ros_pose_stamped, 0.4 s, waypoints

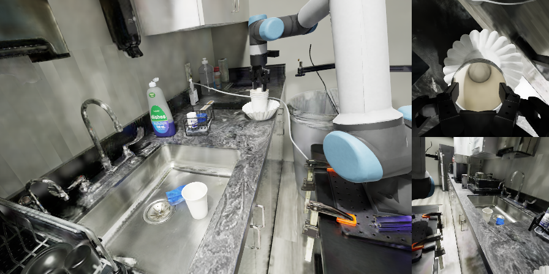R 416 -460 302, 0 -1 -100, -70 71 0, 59. Camera 284 524 574, 37 -81 -46, -93 -35 -15
pose: {position: {x: 0.4156, y: -0.4599, z: 0.3023}, orientation: {x: 0.380, y: -0.925, z: 0.003, w: 0.001}}
gripper: {position: 0.0590}

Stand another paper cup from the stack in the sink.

pose: {position: {x: 0.4150, y: -0.4598, z: 0.2965}, orientation: {x: 0.380, y: -0.925, z: 0.000, w: -0.002}}
gripper: {position: 0.0672}
